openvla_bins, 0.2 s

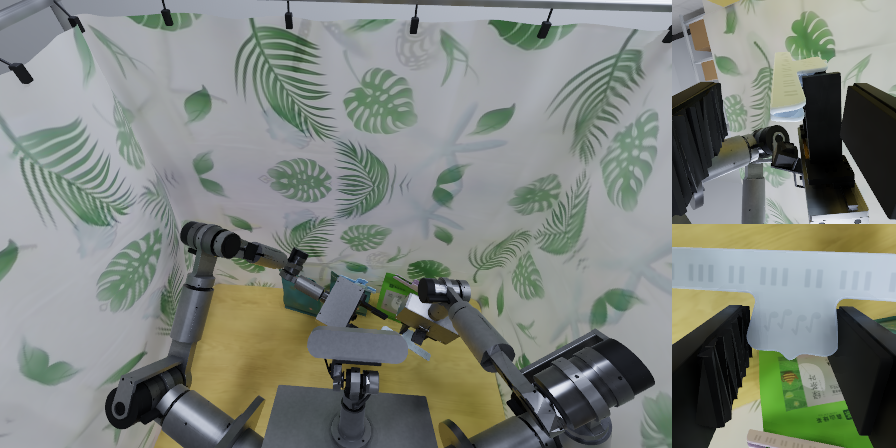R 213 306 903, -15 56 81, -89 -44 14, 41. L 117 289 906, 88 47 -12, 47 -77 44, 58. Camera 1135, 1 -65 -76

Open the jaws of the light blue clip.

127 127 128 129 128 127 104 138 134 126 128 128 128 204
